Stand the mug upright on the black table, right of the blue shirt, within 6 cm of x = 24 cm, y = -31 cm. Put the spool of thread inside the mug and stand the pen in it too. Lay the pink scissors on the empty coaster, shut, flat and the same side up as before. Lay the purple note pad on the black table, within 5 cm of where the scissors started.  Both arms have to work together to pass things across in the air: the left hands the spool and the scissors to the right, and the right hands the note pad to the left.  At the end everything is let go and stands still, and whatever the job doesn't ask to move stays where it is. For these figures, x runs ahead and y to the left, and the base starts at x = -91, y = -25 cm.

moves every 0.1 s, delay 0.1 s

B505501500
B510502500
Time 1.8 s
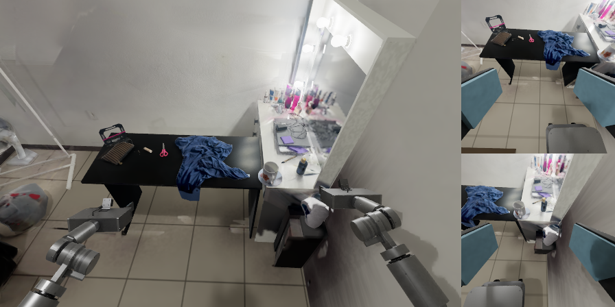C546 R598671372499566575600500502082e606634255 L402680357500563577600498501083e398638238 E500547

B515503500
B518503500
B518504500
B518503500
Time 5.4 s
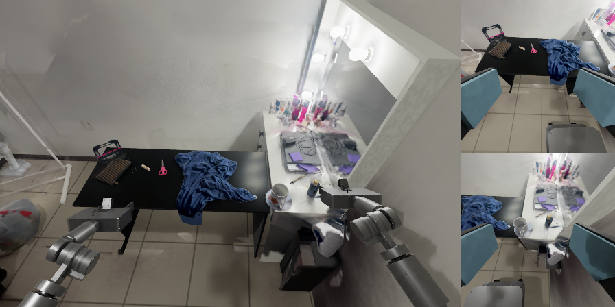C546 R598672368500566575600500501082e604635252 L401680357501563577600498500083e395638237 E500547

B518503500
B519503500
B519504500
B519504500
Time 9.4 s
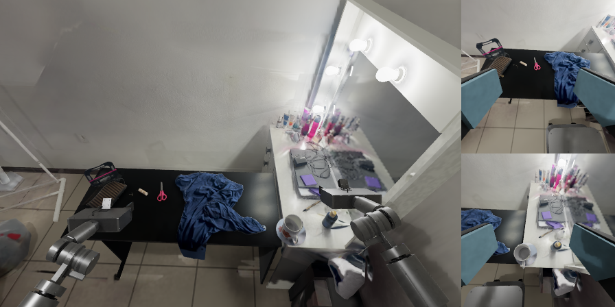C546 R598672367499566575600500502082e606635251 L402680353500563577600498501083e397638234 E500547

B519503500
B519503500
B518503500
B518504500
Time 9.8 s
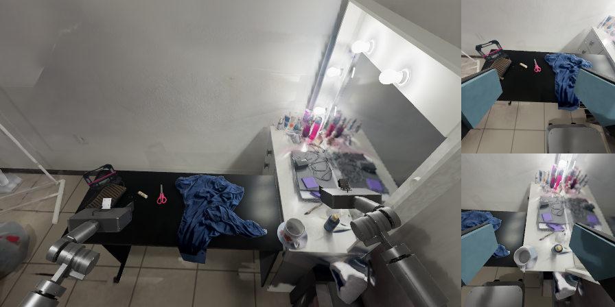C546 R595672371499566575600500502082e603635255 L398681357500563577600498501083e394638237 E500547

B518504500
B518504500
B519504500
B519504500
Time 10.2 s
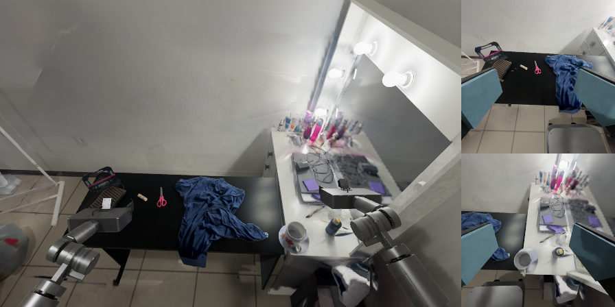C546 R598669370499566575600500501082e605632253 L401678357501563577600498501083e396636237 E500547

B519504500
B519503500
B518503500
B518503500
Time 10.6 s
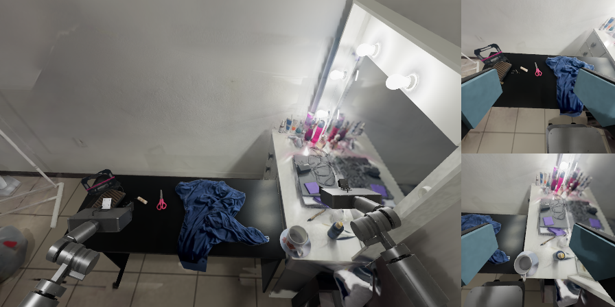C546 R597671369499566575600500502082e606634252 L401680355500563577600498501083e397637235 E500547

B518504500
B518504500
B518504500
B519504500
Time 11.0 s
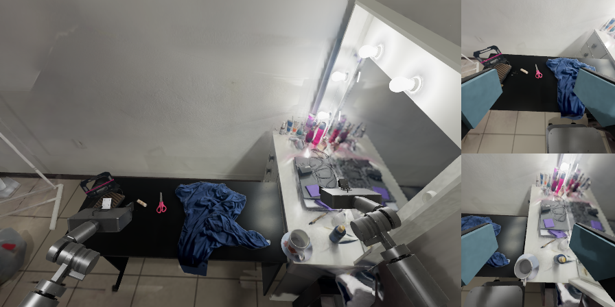C546 R596672370499566575600500501082e603635253 L399681357501563577600498501083e394639237 E500547

B519503500
B519503500
B519503500
B518504500
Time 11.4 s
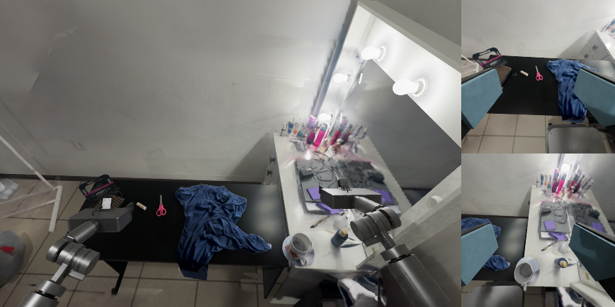C546 R597671372498566575600500503082e606633256 L400679357500563577600498502083e397637237 E500547

B518504500
B518504500
B518504500
B519504500
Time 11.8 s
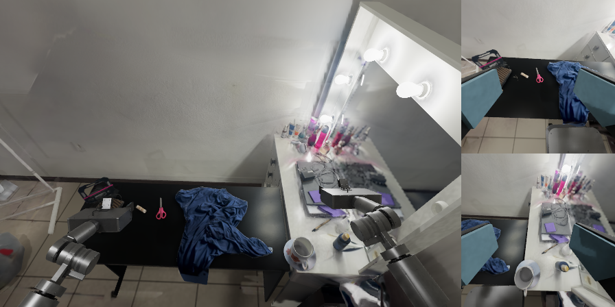C545 R596667369498566575600500502082e605630253 L400676354500563577600498502083e396633235 E500547

B519504500
B519503500
B518503500
B518503500
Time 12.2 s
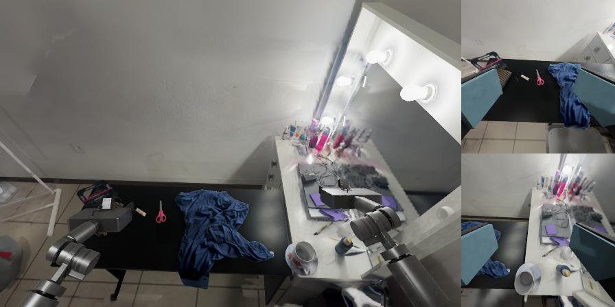C546 R602670372498566575600500502082e610633255 L406679357500563577600498502083e402637238 E500547

B518504500
B518504500
B519504500
B519504500
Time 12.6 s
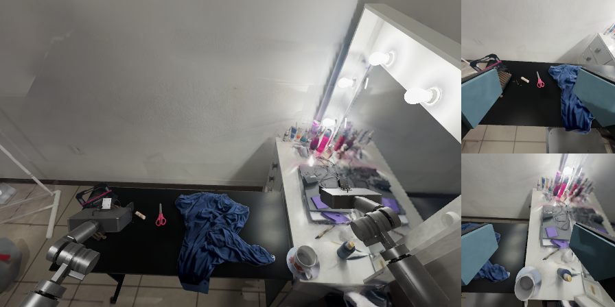C546 R599668370499566575600500502082e606631253 L402677356500563577600498501083e398634236 E500547

B519503500
B518503500
B518503500
B518504500
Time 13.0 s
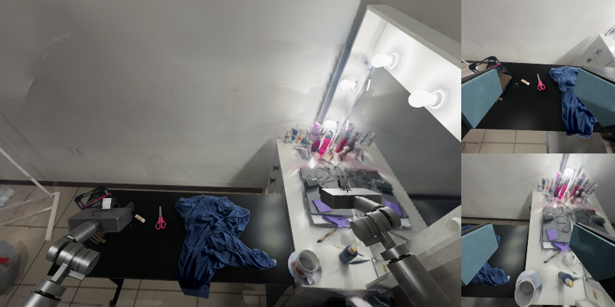C546 R599671370498566575600500502082e607634253 L403680355500563577600498502083e399638236 E500547

B518504500
B519504500
B519504500
B519504500
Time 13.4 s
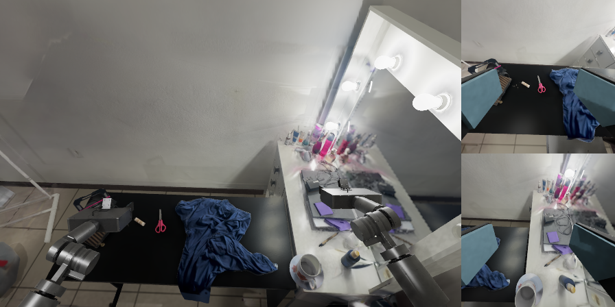C546 R597671369500566575600500500082e603634252 L400680358502563577600498500083e393638238 E500547

B519504500
B518503500
B518503500
B518503500
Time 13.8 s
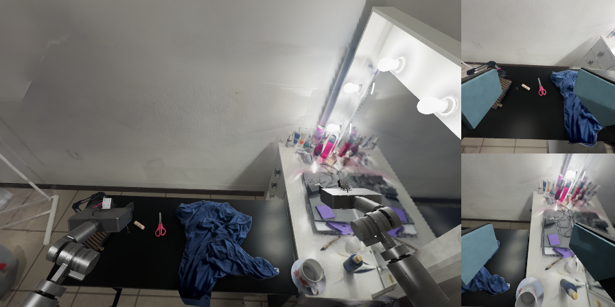C546 R597674370499566575600500502082e605637254 L401682356500563577600498501083e397640237 E500547

B518504500
B519504500
B519504500
B519504500
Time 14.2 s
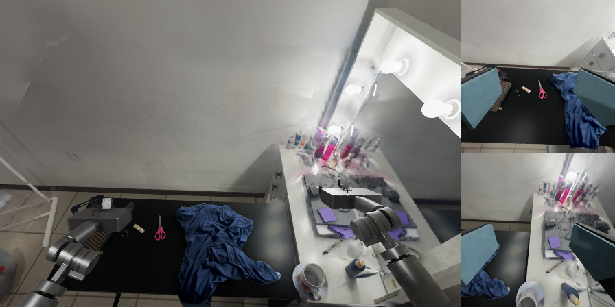C546 R595668373499566575600500502082e604631256 L399677358500563577600498502083e395634238 E500547

B519504500
B518504500
B518503500
B518503500
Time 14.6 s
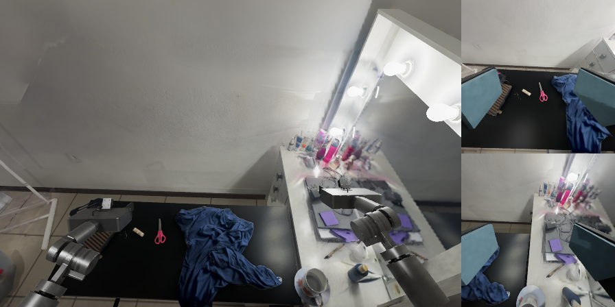C546 R597672371499566575600500502082e605635254 L401681357500563577600498501083e397638237 E500547

B518503500
B519504500
B519504500
B519504500
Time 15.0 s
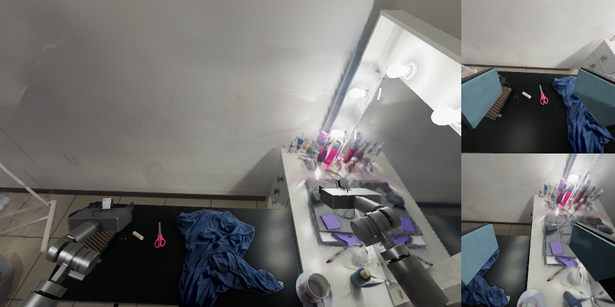C546 R596670372498566575600500502082e605633255 L400679357500563577600498502083e396636237 E500547

B518504500
B518503500
B518503500
B518503500
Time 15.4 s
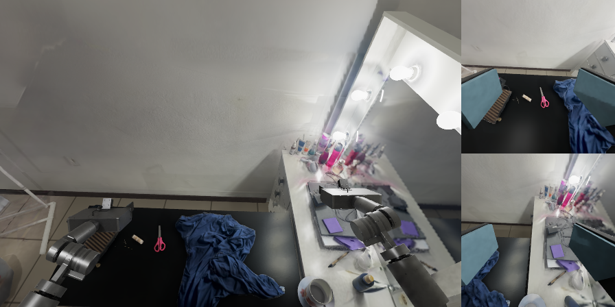C546 R597670370499566575600500501082e604633253 L400679357501563577600498501083e395636237 E500547

B519504500
B519504500
B519504500
B519504500
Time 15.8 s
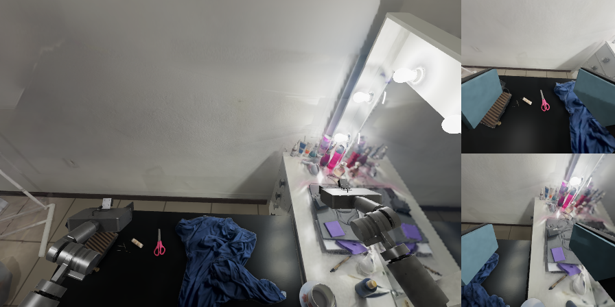C545 R595670373499566575600500502082e603633257 L399679359500563577600498501083e395637239 E500547

B518504500
B518504500
B518503500
B518503500
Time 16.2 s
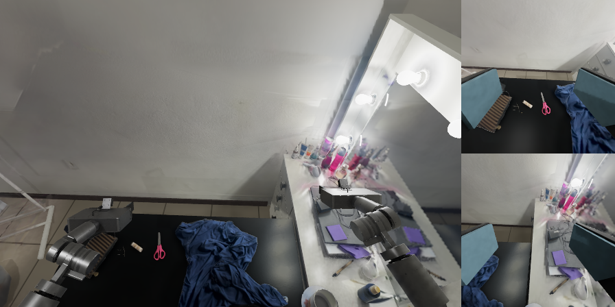C546 R595672370498566575600500502082e603635254 L398680356500563577600498502083e394638236 E500547

B519503500
B519504500
B514503500
B509502500
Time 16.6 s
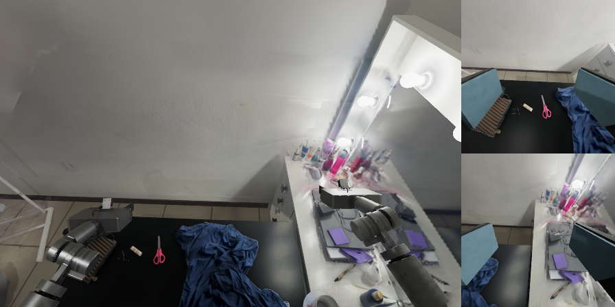C546 R594673367499566575600500501082e601636250 L397682354501563577600498501083e393639234 E500547

hold
hold
hold
hold
R499504495499500500465 L500505499498498499461
